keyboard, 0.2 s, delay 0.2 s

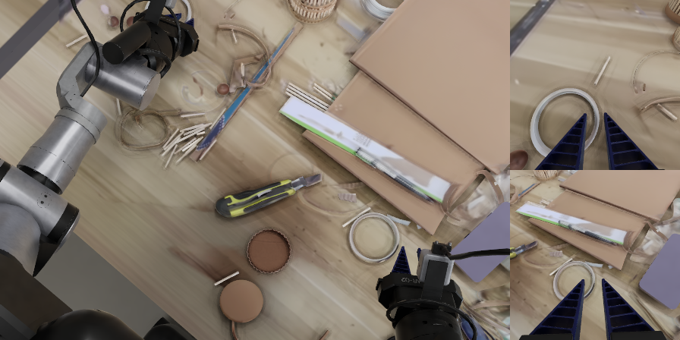R 255 926 88, 8 62 78, 99 1 -11, 25. L -136 1003 549, 30 62 73, 92 0 -39, 25. Camera 1023, 0 97 24, 100 0 0

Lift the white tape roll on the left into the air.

R> x1 L> f1 q1 x25
